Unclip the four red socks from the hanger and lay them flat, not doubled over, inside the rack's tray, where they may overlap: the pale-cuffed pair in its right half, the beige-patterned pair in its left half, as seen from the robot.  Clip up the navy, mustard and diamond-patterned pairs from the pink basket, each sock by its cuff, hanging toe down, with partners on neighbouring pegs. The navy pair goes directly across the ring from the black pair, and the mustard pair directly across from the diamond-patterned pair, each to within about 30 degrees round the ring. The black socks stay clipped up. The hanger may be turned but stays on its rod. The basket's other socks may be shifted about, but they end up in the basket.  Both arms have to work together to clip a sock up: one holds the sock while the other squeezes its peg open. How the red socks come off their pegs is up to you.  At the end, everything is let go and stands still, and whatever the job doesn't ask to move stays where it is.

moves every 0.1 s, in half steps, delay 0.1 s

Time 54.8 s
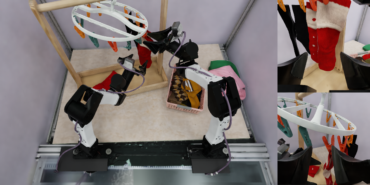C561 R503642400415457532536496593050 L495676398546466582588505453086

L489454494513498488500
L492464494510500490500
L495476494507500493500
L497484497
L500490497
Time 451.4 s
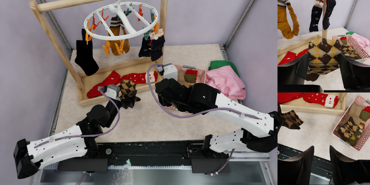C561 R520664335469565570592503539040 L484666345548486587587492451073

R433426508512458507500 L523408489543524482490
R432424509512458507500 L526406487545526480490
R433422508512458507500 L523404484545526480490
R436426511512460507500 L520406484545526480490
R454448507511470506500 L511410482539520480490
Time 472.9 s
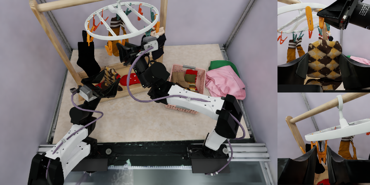C561 R479622373456458579572536559018 L466649352553442561579507439072

R497500494496500507483
R496500496497500503483
R499500496497500503483
R499500496
hold
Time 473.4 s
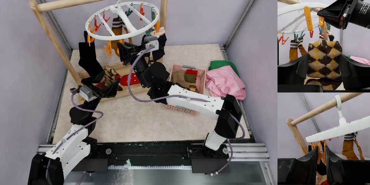C561 R478622372456458579571539559018 L466649352553442561579507439072

R511502500499494499490
R524502502499484499490
R527508502500482497490 L516494523491508508490
R527512499500484497490 L531488545483514514490
R521506496501488499490 L531486545483514514490
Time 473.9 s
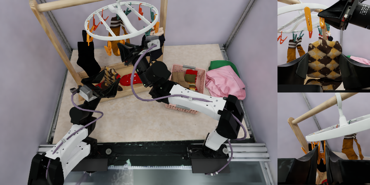C561 R480623372452459578567540563018 L467648352555442561578508437072

R513508496501492499490 L535488552478516515490
R509510497502494496490 L532506549474514516490
R509510497 L531500545475516515490
R511508498 L526496536480514511490
R511508498 L520500533480512511490
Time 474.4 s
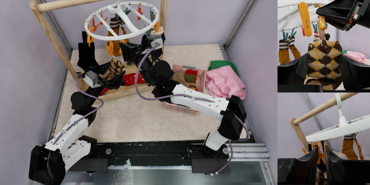C561 R480623372451459577566540564018 L473646360564453561572508431072

R511506498 L516502529481510509490
R507500496 L513496526483510508490
R504500499 L512494524484510507490
L511496523484508507490
L511496523484508507490
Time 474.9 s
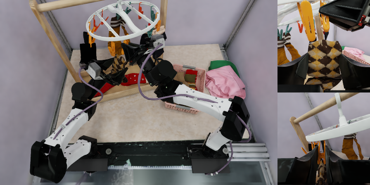C561 R482623372450458576565539565018 L475646365569462561568507427072

L509494522486508505490
L507494516487506504490
L502496511490504501490
L501496507493504501490
L500494506494504500490
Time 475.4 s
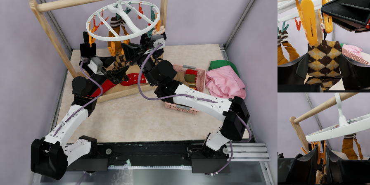C561 R482623372449458576565539565018 L477646367571467562567505426072

L500490506
L498490507
L498490504
L500496503
hold
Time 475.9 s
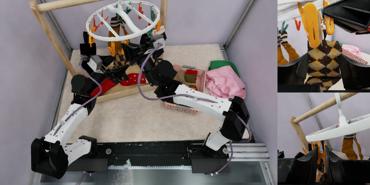C561 R482623372449458576565539565018 L476645368572467561566504425072

hold
hold
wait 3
L493486496
L488474493
L488476493
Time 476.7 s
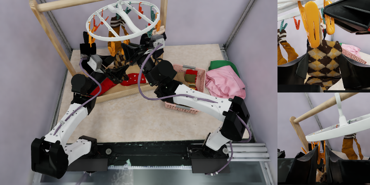C561 R482623372449459576565539565018 L476645368572468561565503424072

L493480490
L498490489
L500496492
L500496492
L500494492
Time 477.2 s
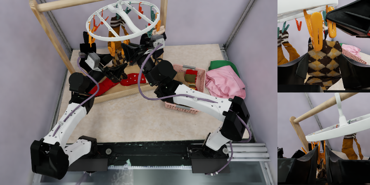C561 R482623372449459576565539565018 L475643368572469562566503425072

L500494492
L499494493
L500498497
hold
L501504501
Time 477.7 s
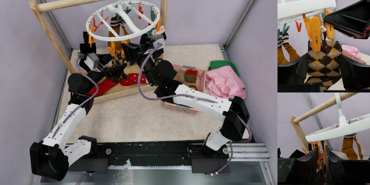C561 R482623372449459576565539565018 L475642367572468561565504424072

L501504501
L501504501
L501504501
L501504501
L501504501
L501504501
L501504501
L503504503
L503506503
L504498504
L504490507
L505482509
L507474510
L510464510
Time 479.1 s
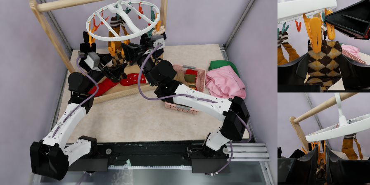C561 R482623372449459576565539565018 L475641368573468561565503424072

L512460513
L508470512
L502482511
L500496508
L498496507
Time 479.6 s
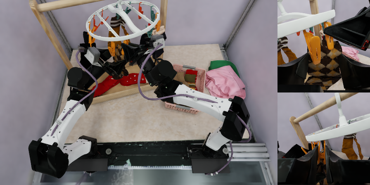C561 R482623372449459576565539565018 L477636368573468560564502423072

L498494507
L500492506
L498492504
L500492503
L499496501
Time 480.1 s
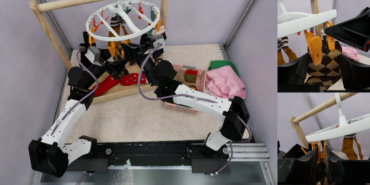C561 R482623372449459576565539565018 L477636369572469561565502424072

L499496501
L499496499
L499496499
L499496499
L499496499
L499496499
L499496499
L499496499
L499496499
L500490500
L501484501
L501484501
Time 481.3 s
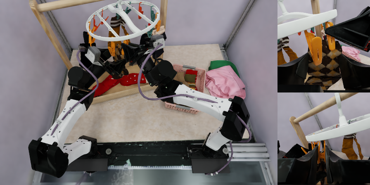C561 R482623372450459576565539565018 L477636369572469562566503425072

L501486501
R496502498499500499514 L500490500
R493502496499500499509 L501490499
R490502495499500499522 L501490499
R493496496500500500512 L501494499
